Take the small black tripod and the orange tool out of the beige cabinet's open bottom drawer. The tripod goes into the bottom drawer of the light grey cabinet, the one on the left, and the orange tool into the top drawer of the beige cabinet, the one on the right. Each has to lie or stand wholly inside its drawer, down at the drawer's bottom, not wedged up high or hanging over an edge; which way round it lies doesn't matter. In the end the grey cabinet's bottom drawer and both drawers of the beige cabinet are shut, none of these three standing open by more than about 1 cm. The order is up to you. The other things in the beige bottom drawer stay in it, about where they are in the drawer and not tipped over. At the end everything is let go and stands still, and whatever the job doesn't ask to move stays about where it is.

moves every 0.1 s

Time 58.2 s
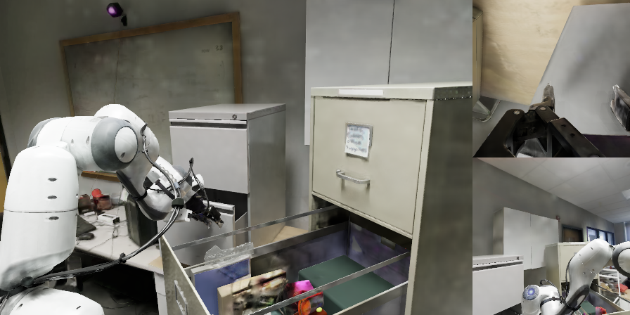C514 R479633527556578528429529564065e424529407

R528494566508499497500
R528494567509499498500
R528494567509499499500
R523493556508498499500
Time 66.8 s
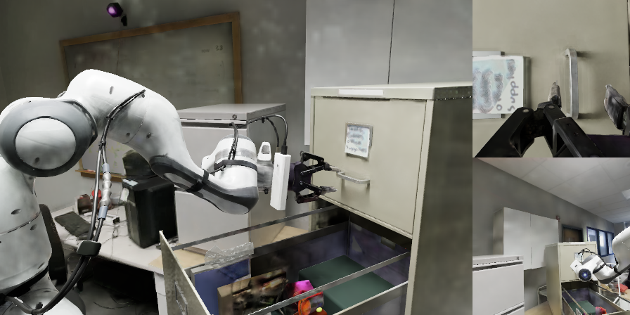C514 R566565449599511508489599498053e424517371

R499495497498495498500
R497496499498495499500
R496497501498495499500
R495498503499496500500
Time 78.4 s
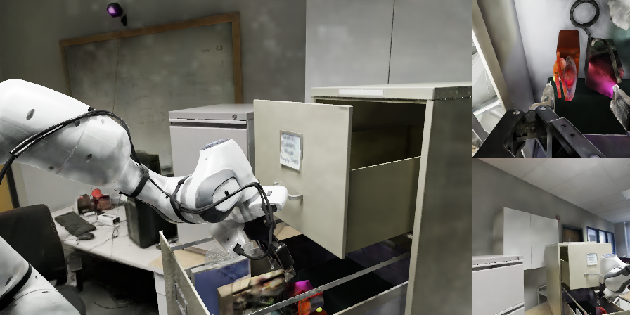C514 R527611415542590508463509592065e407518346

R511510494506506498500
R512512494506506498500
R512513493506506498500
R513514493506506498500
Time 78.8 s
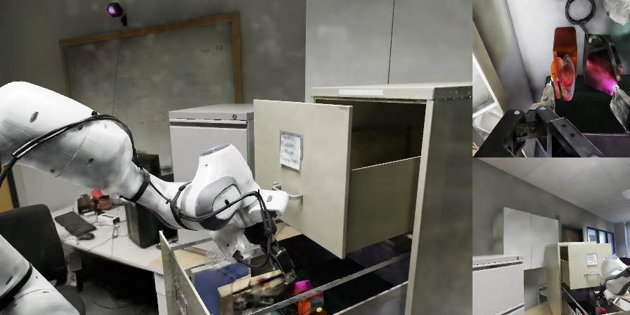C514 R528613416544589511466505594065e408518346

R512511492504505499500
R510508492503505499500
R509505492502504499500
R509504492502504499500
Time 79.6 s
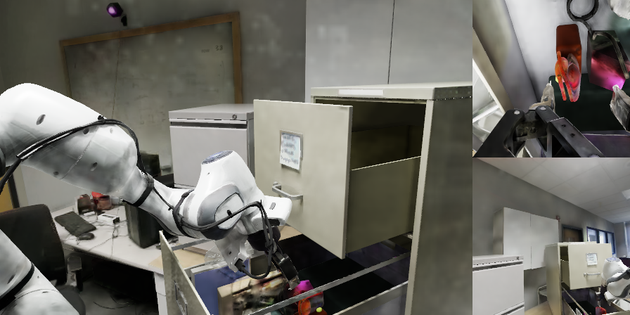C514 R530615414545589512469502595065e409517348

R502501498
hold
hold
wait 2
R509511501500499499500
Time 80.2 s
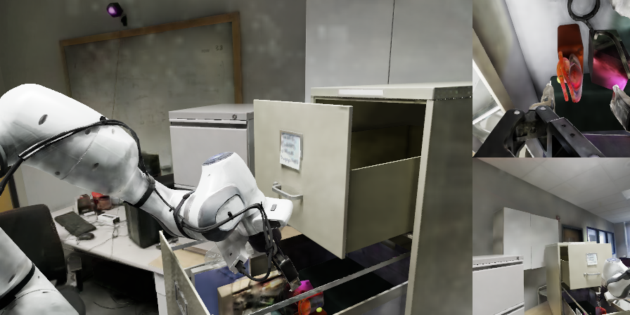C514 R530616414545588512470502595065e410517349

R517524502500499498500
R518528502
R520536503
R522538504
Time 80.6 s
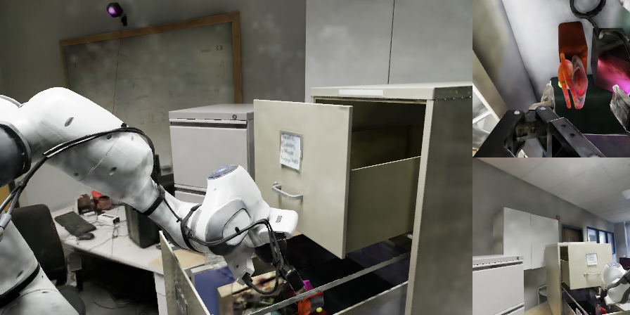C514 R534623415546588514470501595065e415517354

R523536505
R523533506
R521526507
R519521507
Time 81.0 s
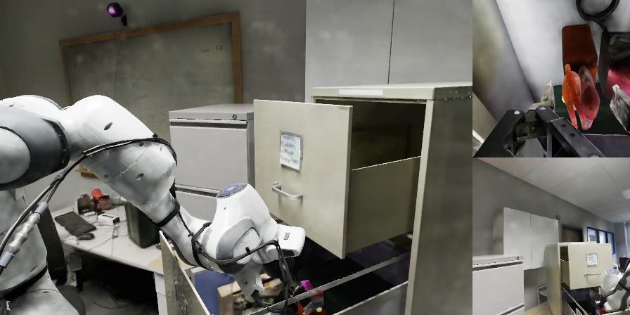C514 R539633415546588513470502595065e424517363

R516516506
R514512505
R511507504500499500460
R508503503500499500460
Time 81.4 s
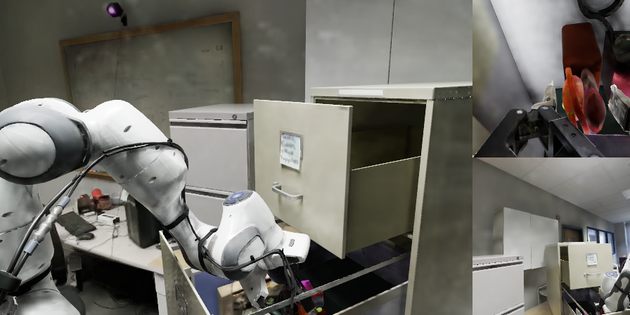C514 R541637417546588513470502596057e428518368

R506500502500499500460
R505499501499499500460
R505500499499499500460
R505500499499499500460
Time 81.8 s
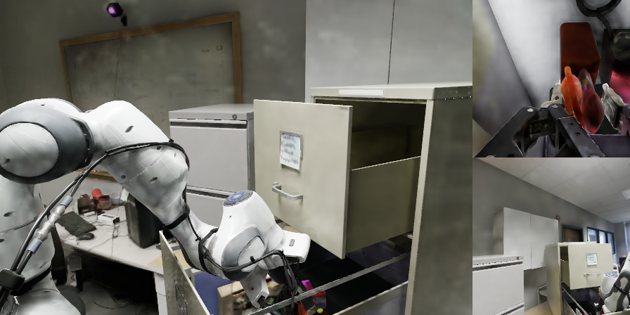C514 R541637417547587514470501595047e428518368

R503493498499499500460
R501487497
R499480497
R498473497
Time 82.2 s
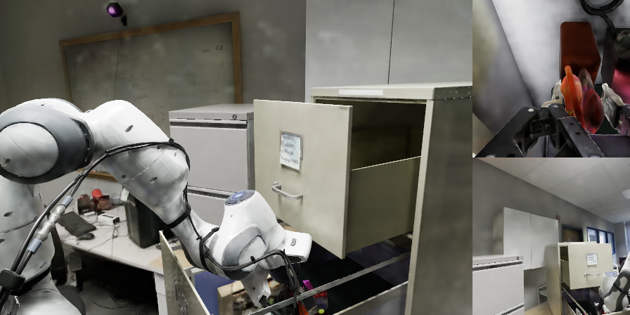C514 R542636416546588513470502595046e428518367

R497464497
R497455498
R490447495502498499490
R482442492504497499490
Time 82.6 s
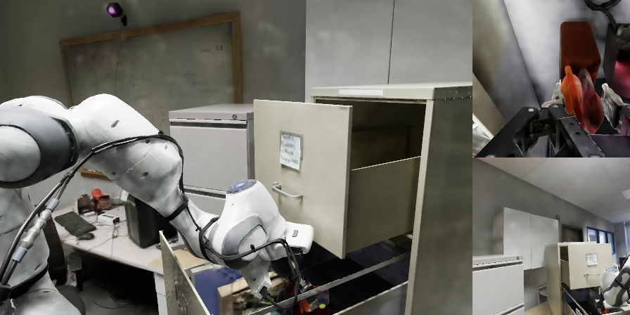C514 R542630415545588512470502595046e423517362

R473438487505495498490
R466436483506495498490
R460435477506495496490
R457434473506495495490
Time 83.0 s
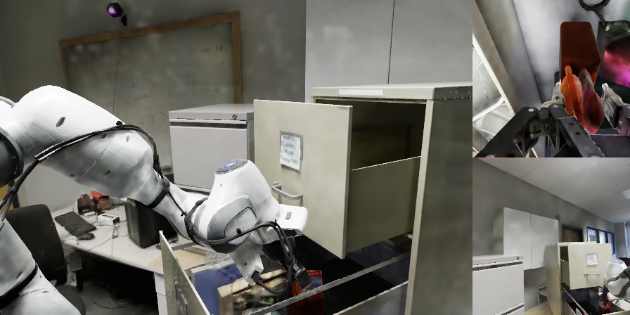C514 R536616410545588517467499595046e412518348

R456432471505496492490
R456429471504497489490
R459425474502499486490
R463423476499500484490e419538463
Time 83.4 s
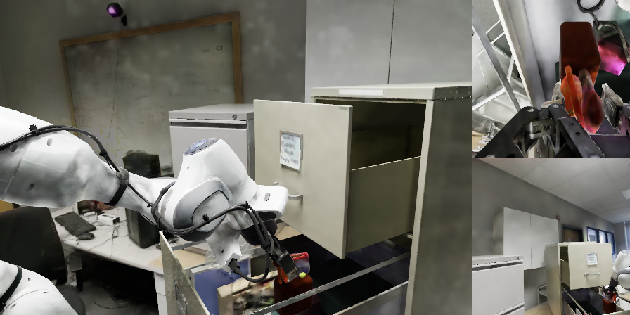C514 R526600404549584521465497594046e394524333

R469423479497503484490e427534477
R475425480494505483490
R483431481492507484490
R490436481491508485490
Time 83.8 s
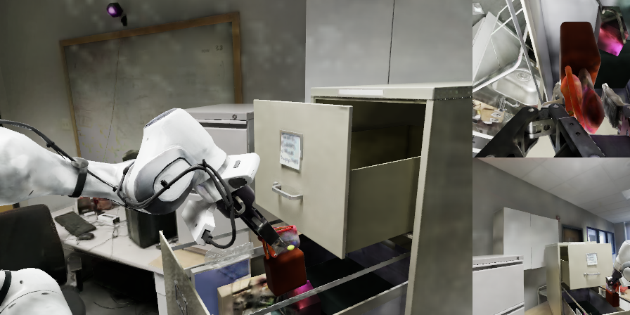C514 R519583400559579517467505594046e379530329

R499441477489510487490
R506443472488511488490
R514446468486512490490
R519448466485512491490
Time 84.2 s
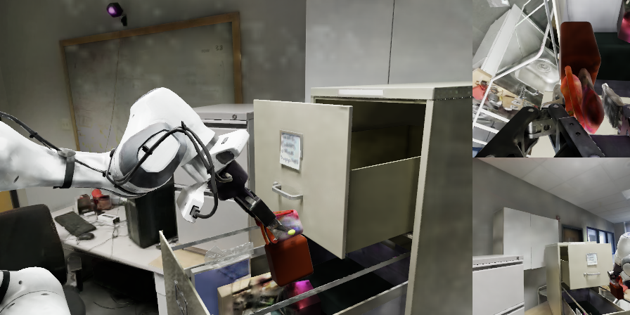C514 R520572393565576505473517595046e374532332

R525449464484512492490
R531449464484512493490
R538447463483511495490
R544444463482510497490
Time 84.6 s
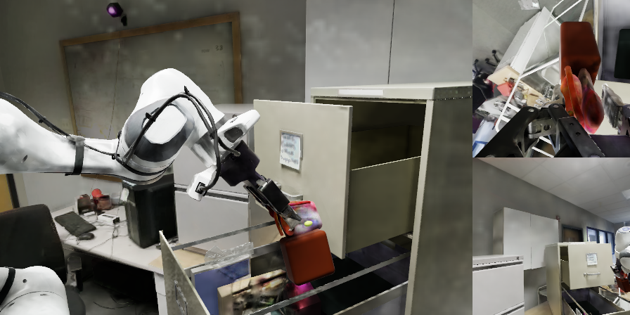C514 R527563383566574490482529594046e377528338

R548440466482508498490
R550436469482506499490
R545439477484504499490
R539443482486503499490
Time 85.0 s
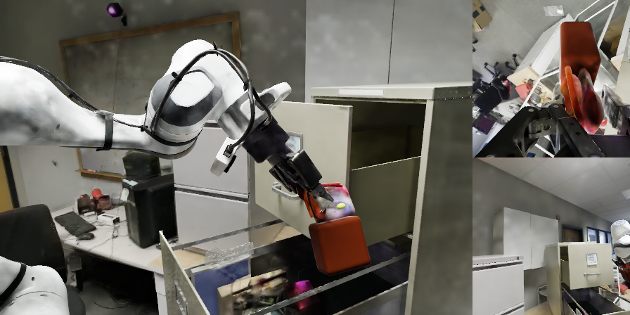C514 R538552376563574478484540590046e387522345

R527455488490502499490
R516465491493502498490
R508473493495502497490
R503477494496501497490
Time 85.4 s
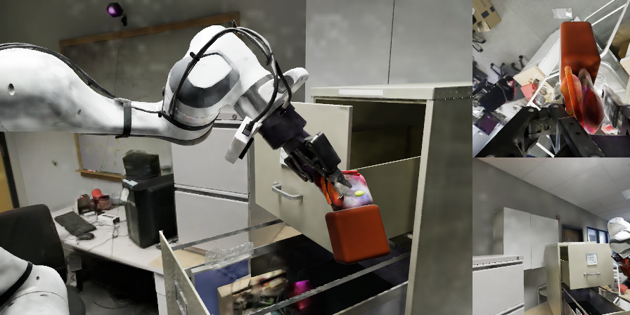C514 R544547375562574474484544588046e393519349

R500479494497501496490
R499479494497501496490
R499481495497501496490
R498486496497501497490
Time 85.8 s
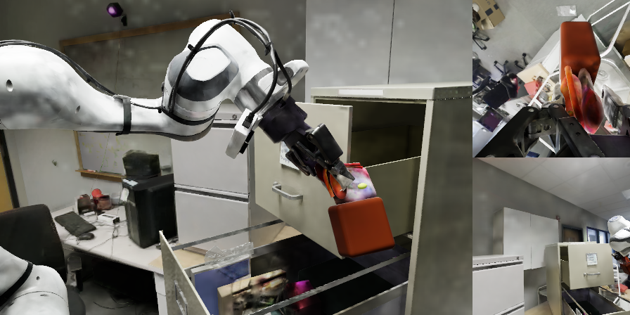C514 R544543373563572473485546588046e393519349

R498492498
R498498500
hold
R499502500
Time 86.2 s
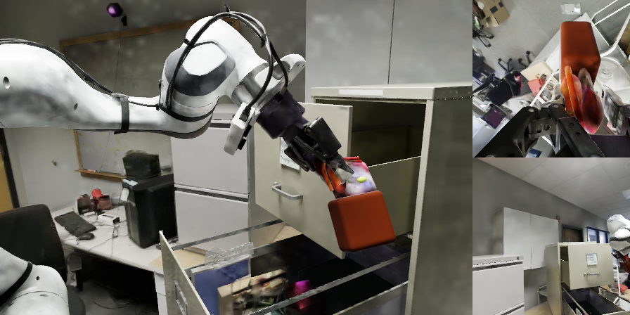C514 R544541373564571471486548587046e392519349

R500503500
R500503500
R500503500
R500503501
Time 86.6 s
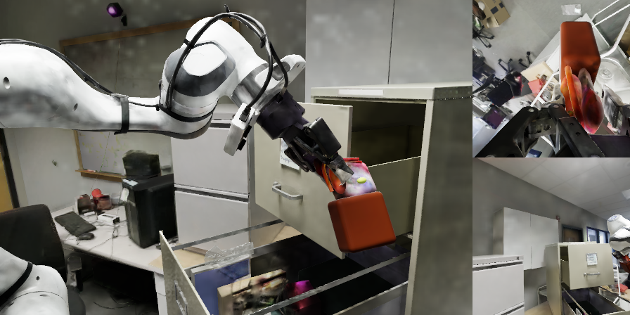C514 R544541373564571471486548587046e392519349

R500502501
hold
hold
hold
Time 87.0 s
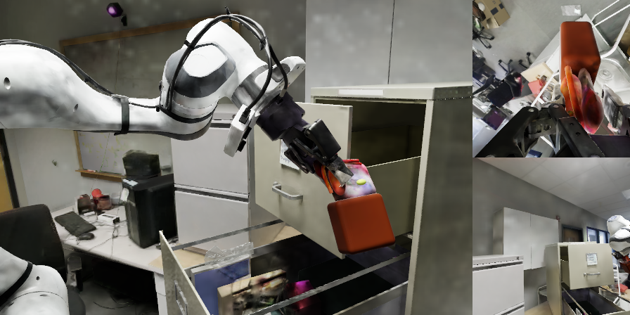C514 R544542373564571471486548587046e392519349

hold
R507485497498499501490
R514471494496498502490
R526456490495496504490
R536448488493495507490
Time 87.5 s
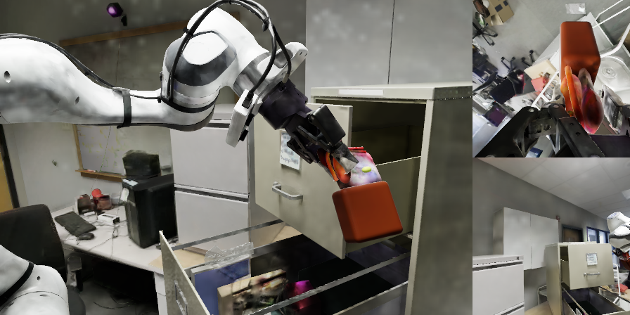C514 R546534371564570469485551585046e395519350

R544446489495492508490
R548449493497489509490
R550453504500484508490
R549456512502480507490
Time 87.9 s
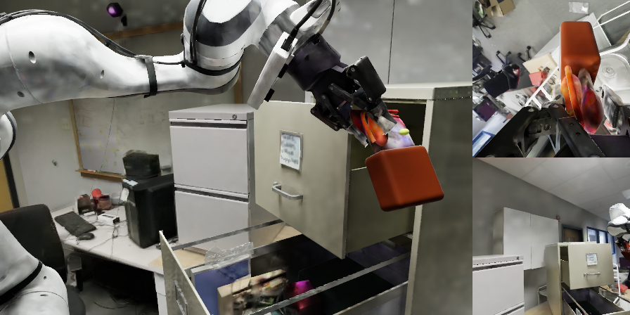C514 R556520366564572473475552582046e406516355

R546463524504477505490
R542469534505475503490
R536477542506474501490
R532482548507474500490
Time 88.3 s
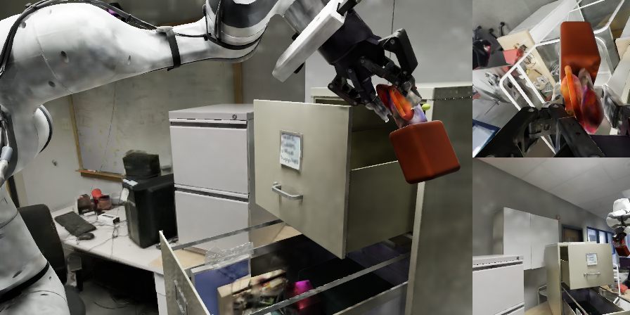C514 R566512373565575492456547577046e417516359

R527485551508474498490
R524486552509474497490
R520487553509473496490
R516488554510473495490
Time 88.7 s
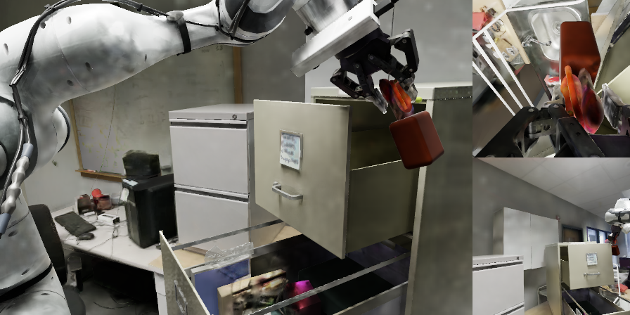C514 R570511385565575514438541567046e422517361

R513489553510474495490
R511489553509475495490
R509491550508477495490
R509491548508478495490
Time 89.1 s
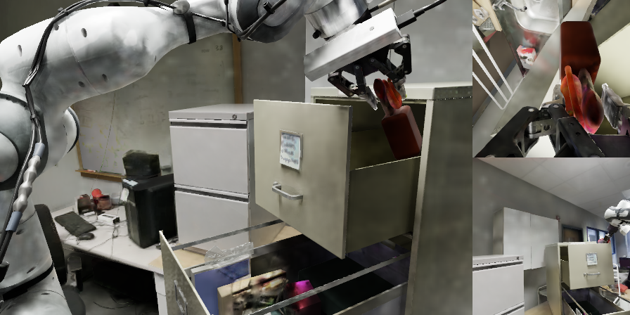C514 R571510398561572534425537555046e425517362

R508494545507480496490
R507495542506481496490
R506498539505483497490
R505500538504483498490
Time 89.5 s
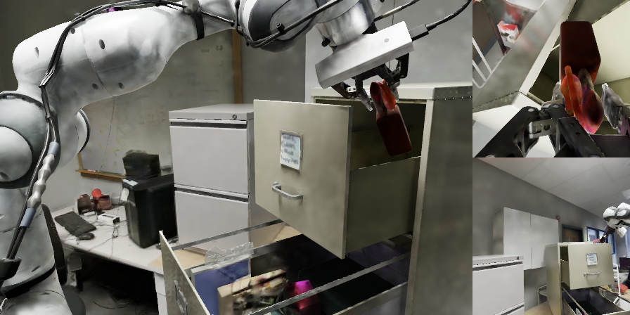C514 R573512407556569546418537544046e428518365

R505504535504484498490
R505506533503484499490
R506510530503485499490
R506512528502485500490
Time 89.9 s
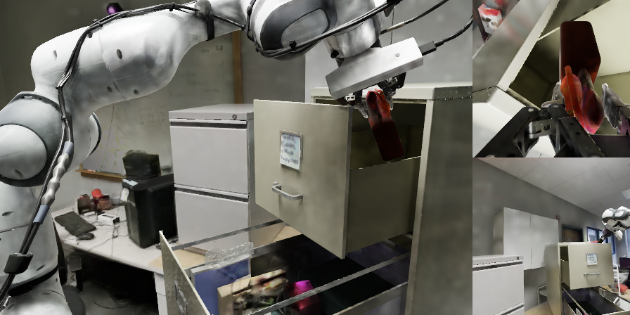C514 R573516414549569553413536533046e431518367

R508514524502486500490
R508517520501487500490
R510521516500488501490
R511526512499488502490
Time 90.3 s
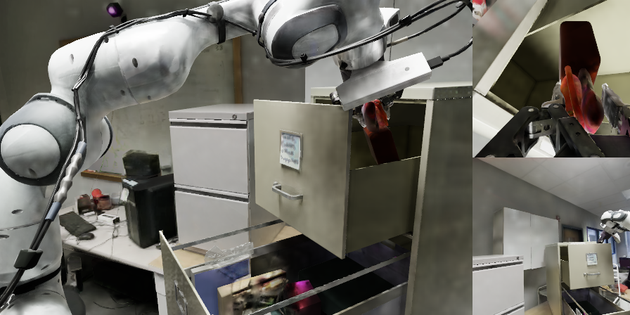C514 R574523418542571557409535523046e435520369

R511526513499488502490
R510520514499489501490
R508513514500490500490
R506507515501492500490
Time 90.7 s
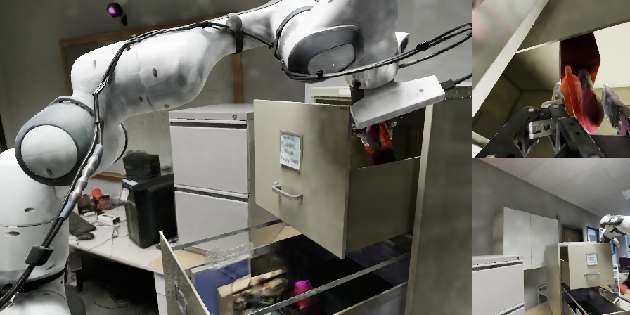C514 R577532418535575556407533515046e440522372

R504504515501492500490
R503501515502493500490
R502500515502493499490
R502499515502494499490
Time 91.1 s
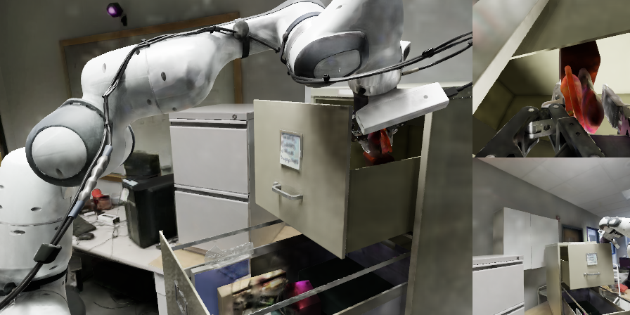C514 R577536419532577555406532511046e442523373

R501499515502494500490
R501500515502494500490
R501498514503494500490
R501496513503495499490
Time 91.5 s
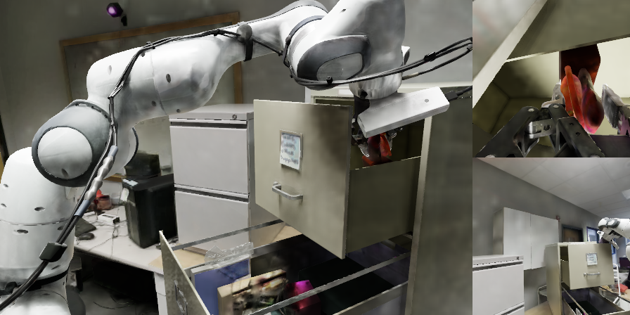C514 R577538420530578554405531508046e443523374

R501493512504495499490
R500491512504496499490
R500491512505496499490
R500491512505496499490
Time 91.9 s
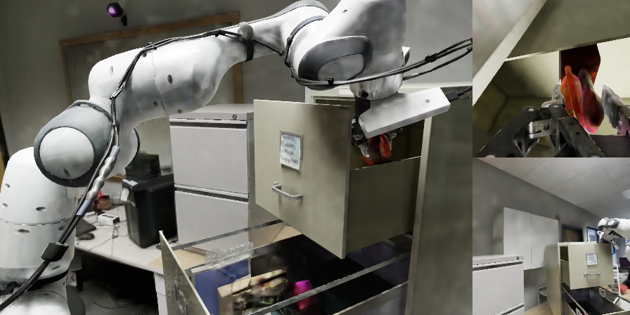C514 R577538421530578555405531507046e444524374

R501492511504497499490
R501495507503498500490
R501497504
hold
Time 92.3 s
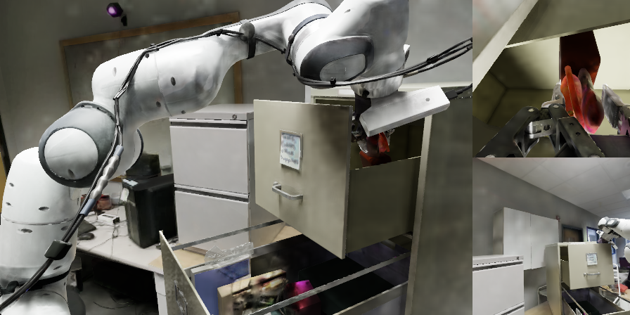C514 R578536423529576558405532505046e445524375

hold
hold
hold
R498511505497498502490
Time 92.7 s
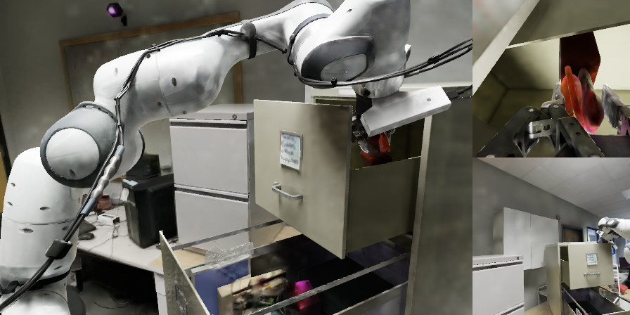C514 R578537423528576558405531505046e446525375

R497522511494495504490
R496529517491494505490
R496532520489494506490
R492530522487494506490
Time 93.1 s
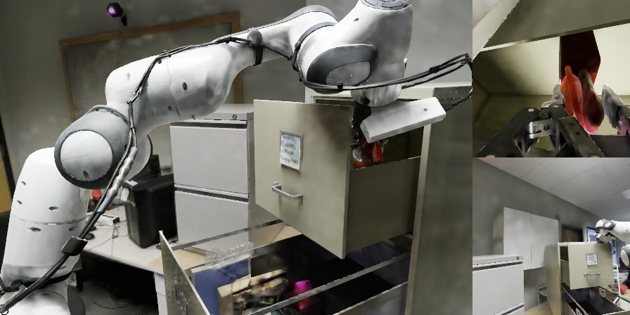C514 R576544428520581556403526497046e449527378

R488526521485495507490
R483521519484497507490
R480517517483499508490
R481513512483502507490
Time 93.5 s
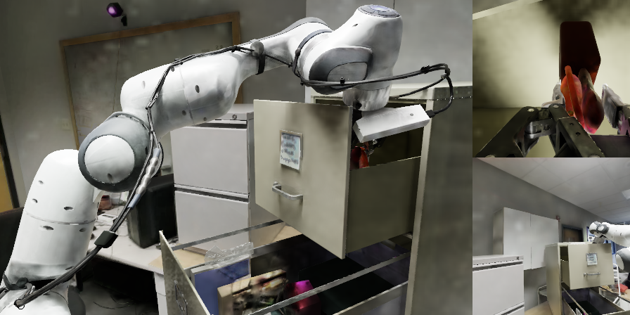C514 R570551435509588546402517488046e453530382

R484510507483503506490
R489508501484505505490
R493507497486505503490
R498506495488505502490
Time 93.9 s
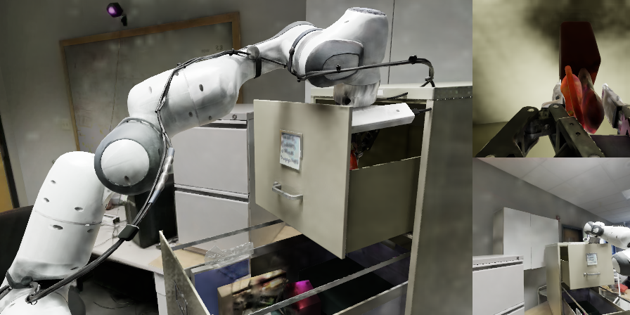C514 R566553438504594535401510486046e456533386

R500505494490505501490
R502506488492505501490
R504508482494505500490
R505508476495504500490
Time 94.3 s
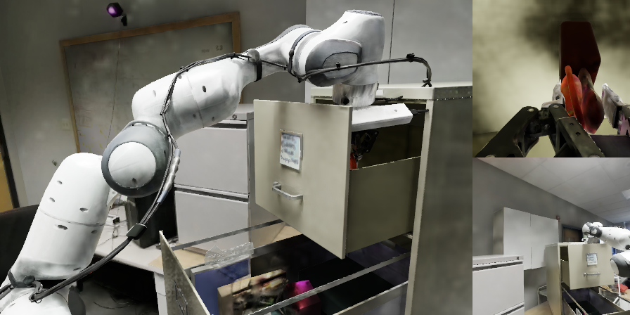C514 R566555437504595530401508487046e458535387

R504508474496504500490
R503509474497503500490
R501510474497502499490
R500509479497502499520
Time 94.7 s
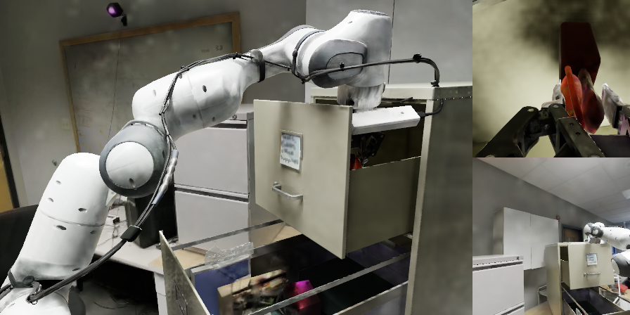C514 R568556432504595530401508489046e458534386

R499508483497501499520
R499508486497501499520
R498509489497501500512
R504509490501501500500
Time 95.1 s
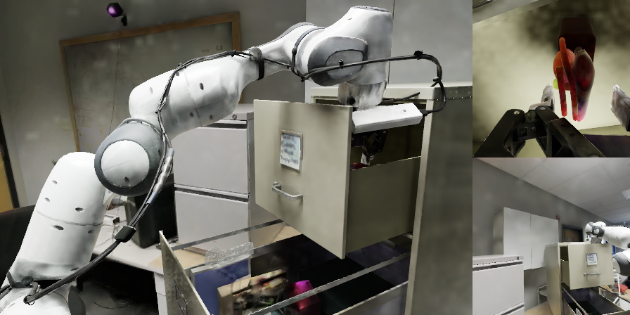C514 R568554430506595530401509489066e457533385

R511507489505501499500
R511502487512500500500
R508497486518499502500
R504493484523499504500
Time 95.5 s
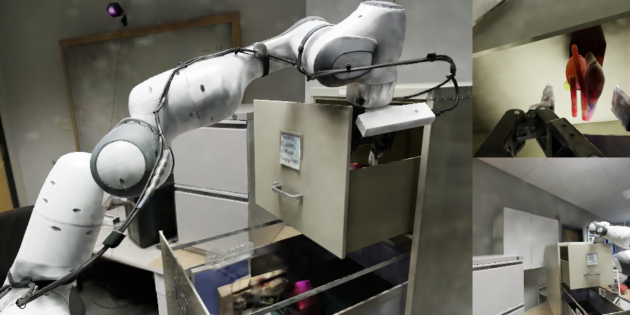C514 R571551427507591540401513490066e457533382

R501490483526498504500
R501486486527500503500
R501484489528501502500
R505482492525505500500
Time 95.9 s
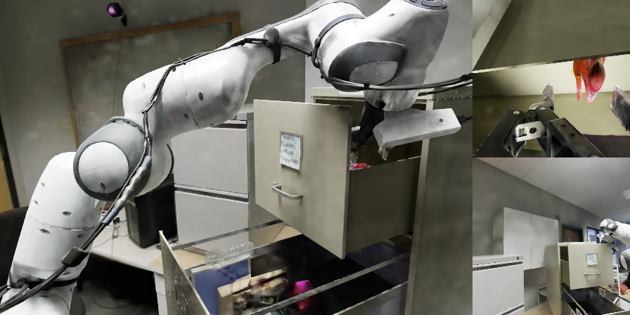C514 R574543422508578562401516493066e456531375

R510482493523508499500
R510487492518509499500
R509493491515509500500
R504502494510507501500
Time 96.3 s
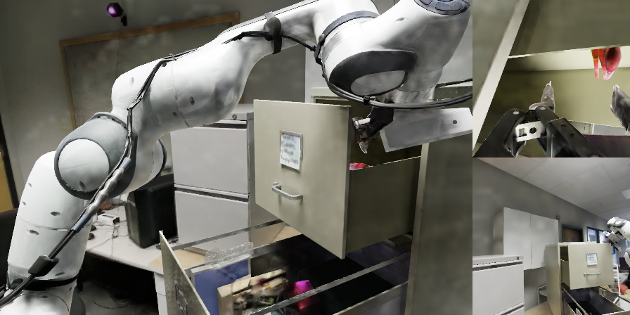C514 R578535418517566573402520505066e453528372

R501509498506504502500
R498512502504502502500
R497513504503501503500
R497514504502501503500
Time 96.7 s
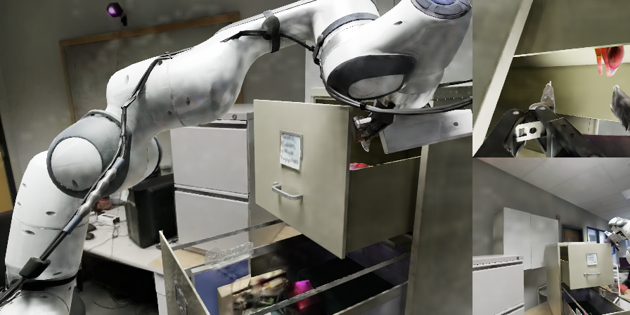C514 R579535417519564575402520507066e452527371

R498514503502501503500
R498513501
R498510500
R498506499
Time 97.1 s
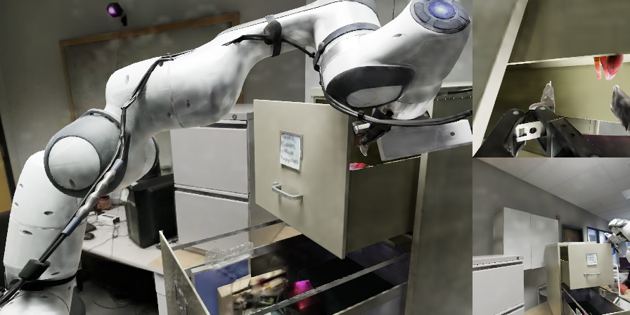C514 R578538418518563576402518508066e451527371

R499502498
hold
hold
hold
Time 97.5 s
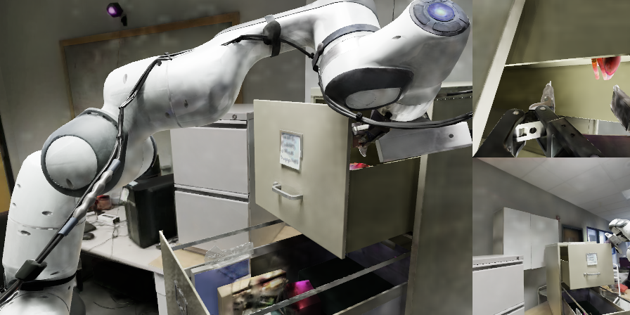C514 R578538418518562576402517509066e450526371

hold
R501501499
R501501499
R501501499
R501501499
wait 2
R509495488503505499500
R517489477507511497500
R515490478507510498500
